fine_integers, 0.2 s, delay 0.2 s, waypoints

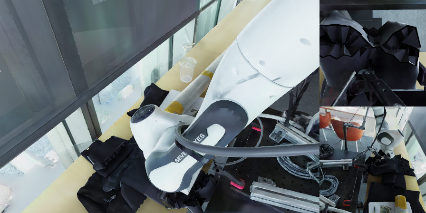R 405 263 56, -37 -2 -93, -5 100 0, 61. Camera 298 551 747, 40 -60 -69, -83 -55 0
40510,26322,5635,741,-27570,131,6090

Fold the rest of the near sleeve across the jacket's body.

40530,26279,5564,704,-27615,201,759
